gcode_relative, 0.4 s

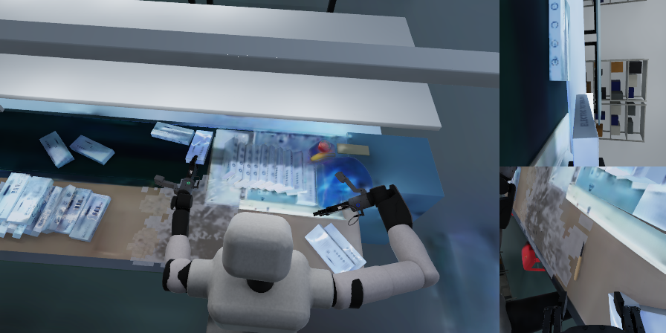R 371 -245 145, -11 78 -61, 35 -55 -76, 60. L 616 336 108, 98 -5 -21, 21 -1 98, 29. Camera -182 27 1341, 54 3 -84, 8 -100 2

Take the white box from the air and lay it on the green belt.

T1 G91 G1 X-5.8 Y-20.0 Z-18.2 A-3.7 B-0.1 C4.5 S60.6
T2 G91 G1 X14.7 Y7.6 Z-24.2 A0.5 B0.4 C1.9 S0.0
